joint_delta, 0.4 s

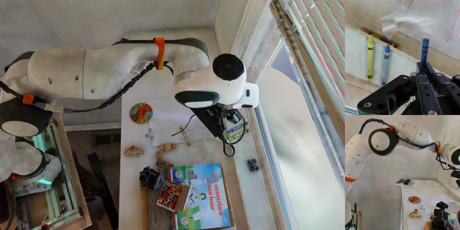R joints -10 31 -10 -75 14 118 -35, 740 -206 118, 23 5 -97, -18 98 1, 7. Camera 405 -465 850, 20 41 -89, 90 -43 1

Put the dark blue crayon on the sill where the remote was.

R499606480662488439607494
